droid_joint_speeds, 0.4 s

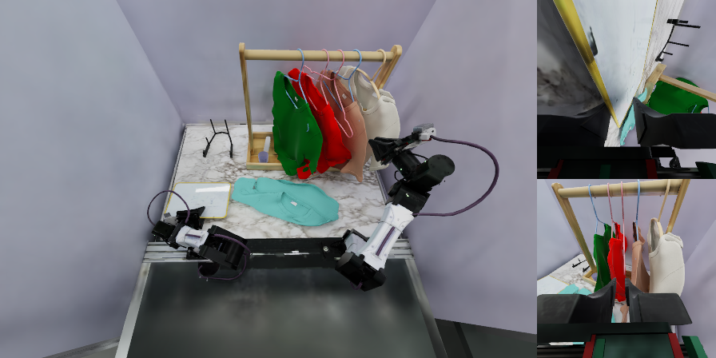R joints -39 49 64 -2 -62 13, 269 -322 435, 91 40 10, 40 -92 -2, 20. L joints 70 46 8 -27 53 -31, 172 357 41, 83 -3 -56, 56 -3 83, 42. Camera -165 44 952, 49 -1 -87, -2 -100 0

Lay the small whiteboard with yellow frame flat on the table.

[0.00, 0.00, 0.00, 0.00, 0.00, 0.00, 0.77, 0.47, 0.15, 0.32, -0.78, -0.17, 0.77, 0.53]
